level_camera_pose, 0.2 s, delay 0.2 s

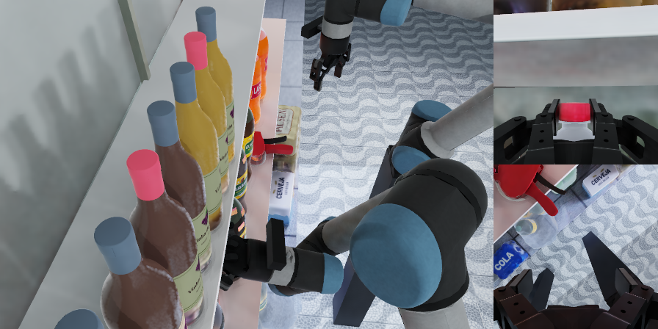R 232 674 955, 2 100 1, 72 -2 69, 85. L -105 628 384, -94 -35 1, 0 1 100, 30. Camera 982, 0 73 68, 100 0 0
R558668489502600501572498569085 L474657346406465501500501600030

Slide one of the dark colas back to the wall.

L474656346407464500500500600000
